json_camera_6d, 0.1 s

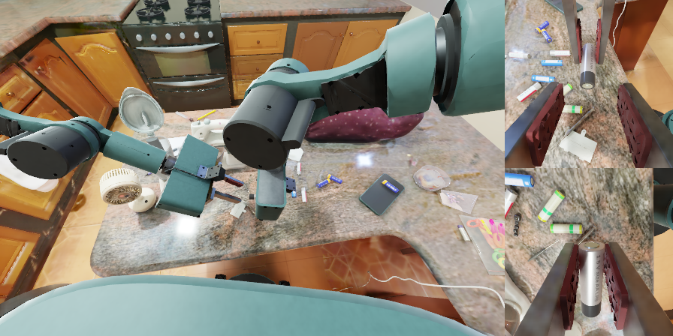R 32 69 409, -1 55 84, -8 83 -55, 14. L -37 53 391, 81 38 43, -9 83 -56, 33. Base. Head 5 57. Camera 523, 1 -55 -84
{"right": {"position": [0.032, 0.069, 0.409], "rotation": [0.997, 0.070, -0.036, -0.078, 0.834, -0.546], "gripper": 0.014}, "left": {"position": [-0.037, 0.053, 0.391], "rotation": [0.573, -0.413, -0.707, -0.093, 0.825, -0.557], "gripper": 0.033}, "base": [0.000, 0.000, 0.000], "head": [0.082, 0.999]}

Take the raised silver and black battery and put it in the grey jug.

{"right": {"position": [0.032, 0.069, 0.409], "rotation": [0.997, 0.070, -0.036, -0.079, 0.834, -0.546], "gripper": 0.000}, "left": {"position": [-0.027, 0.057, 0.397], "rotation": [0.572, -0.410, -0.710, -0.095, 0.827, -0.554], "gripper": 0.032}, "base": [0.000, 0.000, -0.001], "head": [0.082, 0.997]}
